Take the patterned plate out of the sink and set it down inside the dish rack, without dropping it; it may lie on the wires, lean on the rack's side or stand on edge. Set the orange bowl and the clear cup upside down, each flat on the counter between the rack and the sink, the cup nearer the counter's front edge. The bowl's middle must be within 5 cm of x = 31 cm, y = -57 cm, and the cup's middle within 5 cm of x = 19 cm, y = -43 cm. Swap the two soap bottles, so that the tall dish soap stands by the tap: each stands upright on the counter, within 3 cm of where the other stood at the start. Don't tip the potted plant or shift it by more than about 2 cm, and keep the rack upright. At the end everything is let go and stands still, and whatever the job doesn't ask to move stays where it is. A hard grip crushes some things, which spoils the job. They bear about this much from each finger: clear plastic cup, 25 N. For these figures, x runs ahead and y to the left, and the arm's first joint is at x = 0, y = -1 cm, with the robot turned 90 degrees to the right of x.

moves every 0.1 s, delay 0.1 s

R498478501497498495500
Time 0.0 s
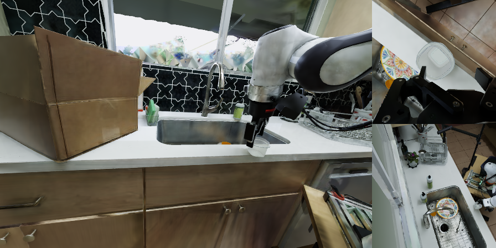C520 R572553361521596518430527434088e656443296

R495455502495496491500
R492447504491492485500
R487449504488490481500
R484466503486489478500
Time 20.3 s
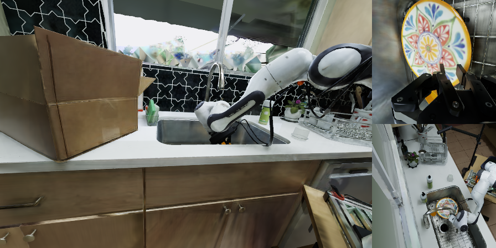C520 R576602431562578513423563492028e609485354

R494524498494501502500
R494523498494501502500
R494523498494501502500
R494523497495501502500
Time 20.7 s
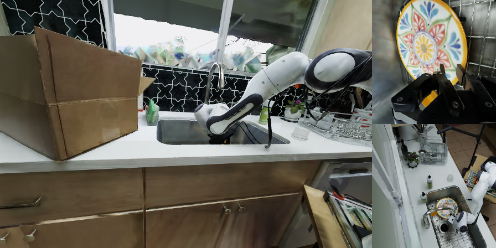C520 R575605431561578512422562490028e609488355

R495520497495502502500
R496517497495502501500
R496514497495502501500
R496513497496502501500
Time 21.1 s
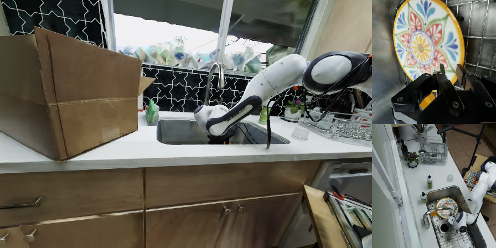C520 R574607431560579512422562489028e608489355

R497513496496503501500
R498513496496503501500
R499512497496502500500
R500508498
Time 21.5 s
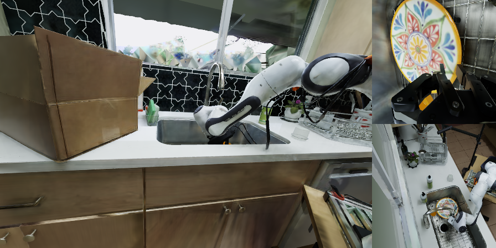C520 R573609431560580510421560489028e608490356

R500503499
hold
R501496498
R501496498
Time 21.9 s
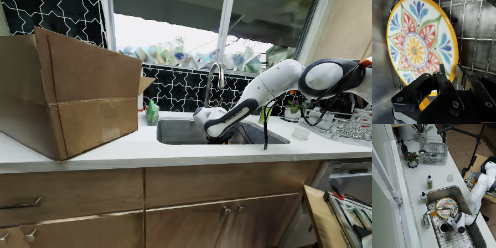C520 R573612431560580508421560488028e607493357

R501497498
R502498499
R502499499
hold
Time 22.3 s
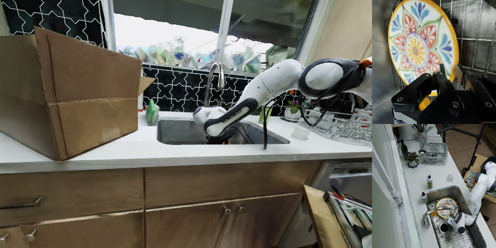C520 R573611430560580507421561488028e607493357

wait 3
R501511500
R501524501
R501528501
R501529503
R503522506
R505515510503500502500
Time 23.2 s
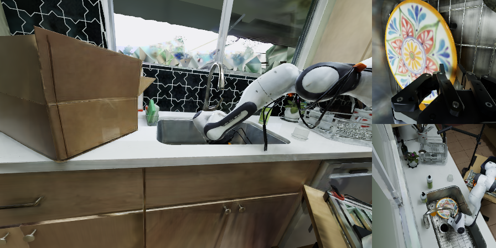C520 R575617428562579506422562487028e607495358

R506509511503500503500
R508507510503500503500
R506506508503499502472
R504505506503499502472
